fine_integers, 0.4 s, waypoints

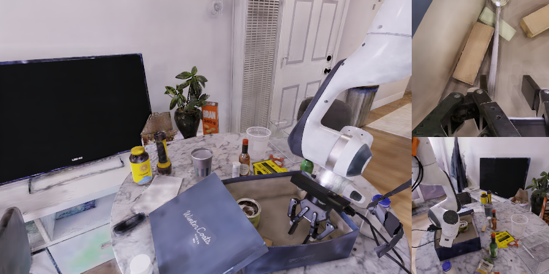R 393 118 32, 10 50 -86, 98 -20 0, 44. Camera 265 607 583, 65 -62 -44, -70 -72 -2
39284,11762,3206,-21296,-17380,-5830,4413

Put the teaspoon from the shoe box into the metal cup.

39432,11979,1004,-21326,-17461,-5758,4388
